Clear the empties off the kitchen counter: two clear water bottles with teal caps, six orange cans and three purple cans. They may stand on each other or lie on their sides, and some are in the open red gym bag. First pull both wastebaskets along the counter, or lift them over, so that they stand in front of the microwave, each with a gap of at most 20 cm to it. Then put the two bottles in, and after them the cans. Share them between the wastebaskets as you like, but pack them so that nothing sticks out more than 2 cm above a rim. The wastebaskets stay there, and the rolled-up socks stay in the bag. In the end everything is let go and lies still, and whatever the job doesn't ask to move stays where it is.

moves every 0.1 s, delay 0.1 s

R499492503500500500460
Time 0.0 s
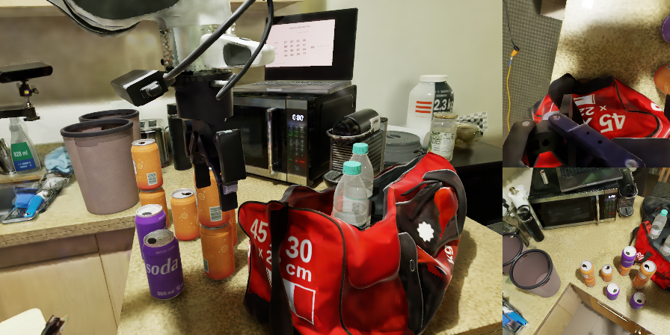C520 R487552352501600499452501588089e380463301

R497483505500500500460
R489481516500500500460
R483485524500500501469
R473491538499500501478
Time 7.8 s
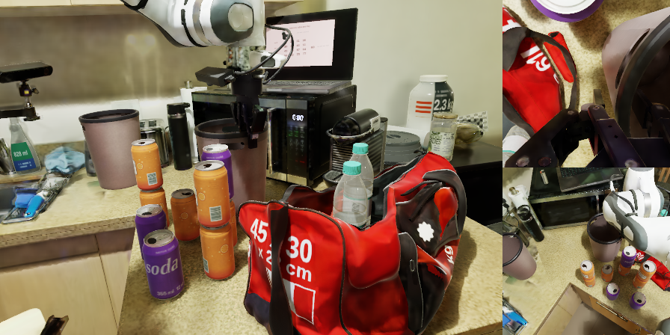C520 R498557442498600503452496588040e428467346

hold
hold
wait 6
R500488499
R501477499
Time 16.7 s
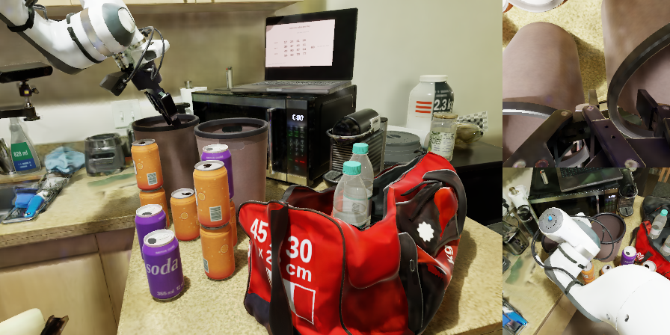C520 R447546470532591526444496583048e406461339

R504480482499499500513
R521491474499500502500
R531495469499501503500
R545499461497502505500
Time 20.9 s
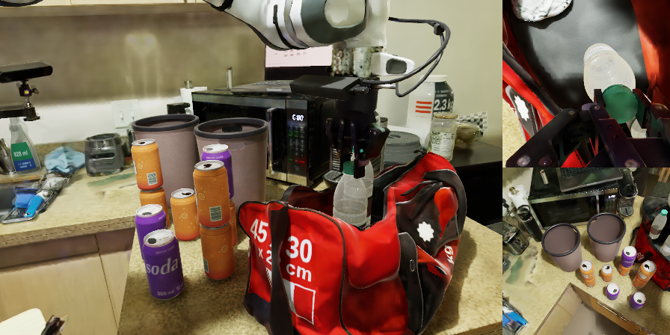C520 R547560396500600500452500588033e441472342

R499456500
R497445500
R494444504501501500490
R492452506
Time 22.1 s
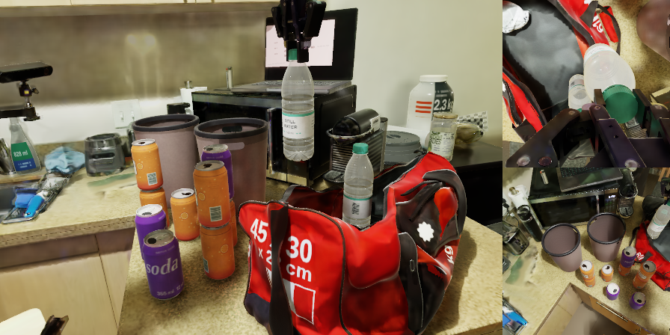C520 R521506416502600509454493588033e428465339

R456468533503501500490
R455470535503501499490
R453476537503501499490
R451479539503502499490
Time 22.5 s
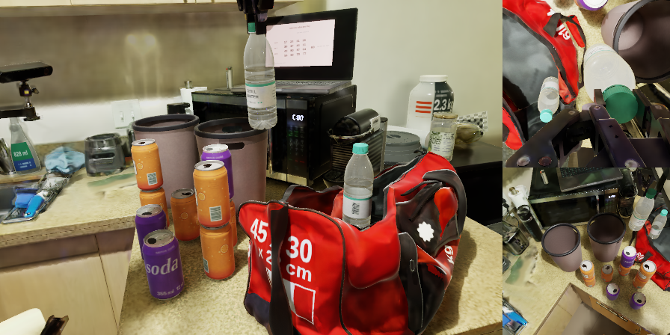C520 R503493431503599514455489588033e422464340

R452486539503502499490
R452491540503501499490
R451496541503501498490
R451499541503502498490
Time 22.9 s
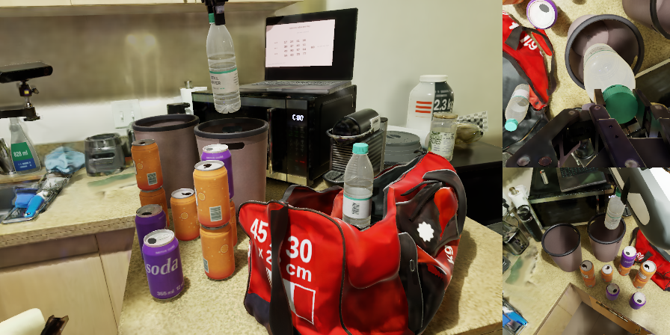C520 R479488450504598519456485589033e417463342

R451502541503502499490
R451504541503501499490
R453509541503501499490
R452512541503502499490
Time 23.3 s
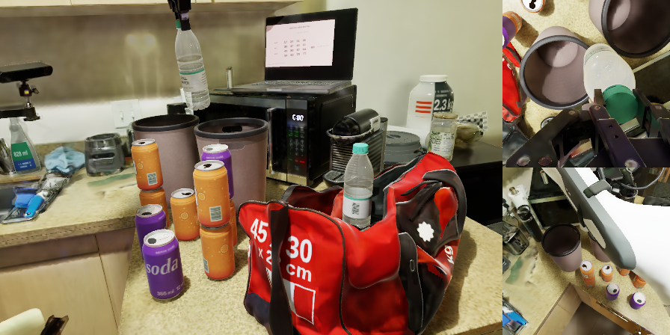C520 R460489464505597522457482589033e414463345

R458512536503502499490
R464509531503501499490
R476506521
R484504515501501499490
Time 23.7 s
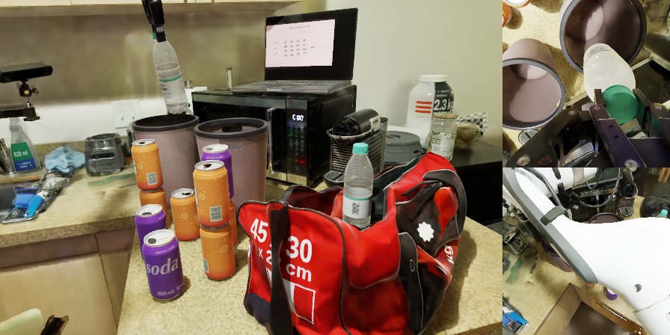C520 R442493478506596526459478588033e412464349

R494501507
R498500503
hold
hold
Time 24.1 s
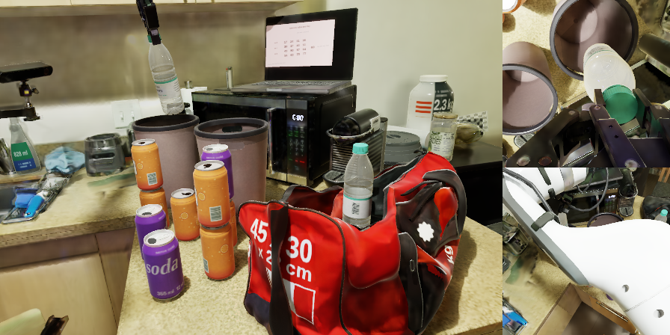C520 R439494481507596527459478589033e412465351

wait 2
R501510502499500500490
R502521504498500501490
R504536509496500501490
R505543511496500502490
R504546511495500501490
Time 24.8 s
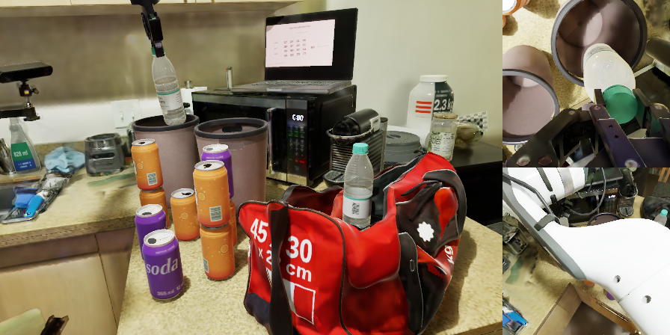C520 R440505483505597522459482589033e413466353

R504545511495500501490
R504544510495500501490
R505544511495500502490
R506544511495500501490
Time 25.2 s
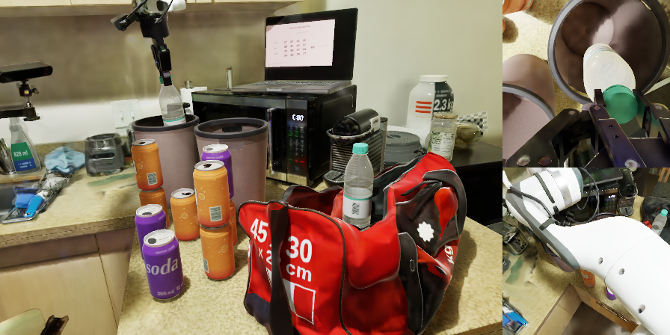C520 R442524487503599515459488591033e416470360

R505544511495500501490
R504544512495500501490
R505544512495500501490
R506540511496500501490
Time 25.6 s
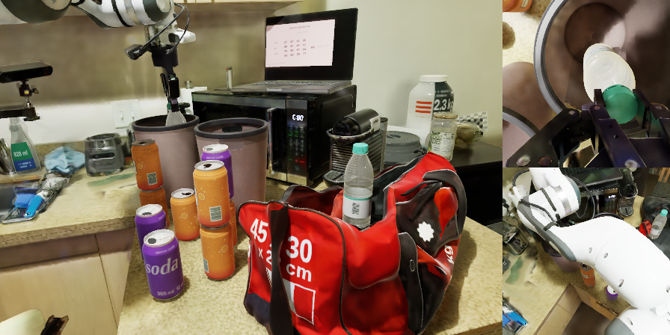C520 R444545491501600506459495591033e419477369

R505536510496500501490
R503527507497500500490
R502521506497500500490
R501515504
